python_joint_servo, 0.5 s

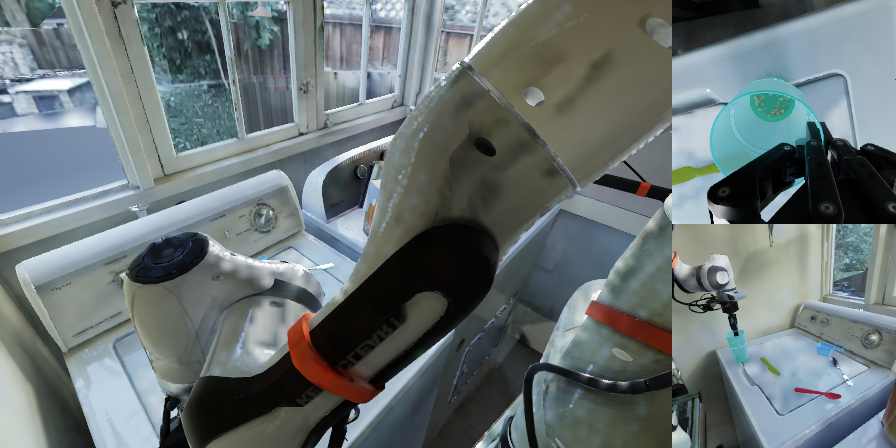R joints 16 -7 37 -143 4 141 61, 286 377 125, 5 2 -100, 17 98 3, 5. Camera 1 393 652, 66 -50 -56, -61 -80 0
arm.servo_j([0.283, -0.118, 0.652, -2.498, 0.062, 2.460, 1.056])
arm.gripper.move(0.005)

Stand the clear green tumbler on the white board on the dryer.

arm.servo_j([0.299, -0.242, 0.628, -2.459, 0.151, 2.330, 0.987])
arm.gripper.move(0.000)
